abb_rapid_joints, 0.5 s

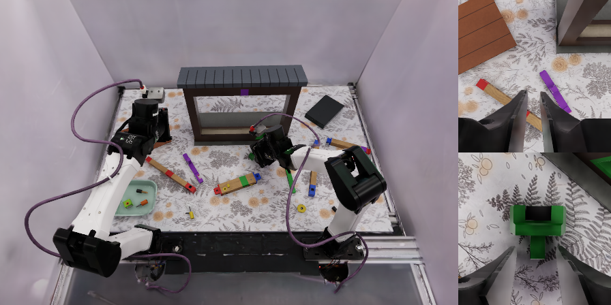R joints 30 101 51 4 -7 -6, 353 -80 29, 54 45 -71, 64 -77 -1, 39. L joints -15 67 70 -39 -11 -8, 330 251 259, 81 -1 -58, -1 -100 1, 14. Camera -179 23 949, 51 2 -86, 0 -100 -2
T_ROB_R: MoveAbsJ [30.5,100.9,51.0,4.2,-6.7,-6.4], vmax, fine, tool0;
T_ROB_R: g_MoveTo 38.9;
T_ROB_L: MoveAbsJ [-14.5,67.3,69.9,-38.8,-11.1,-8.0], vmax, fine, tool0;
T_ROB_L: g_MoveTo 14.5;

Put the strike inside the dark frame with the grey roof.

T_ROB_R: MoveAbsJ [30.7,102.8,51.0,6.8,-5.9,-5.8], vmax, fine, tool0;
T_ROB_R: g_MoveTo 39.8;
T_ROB_L: g_MoveTo 14.2;
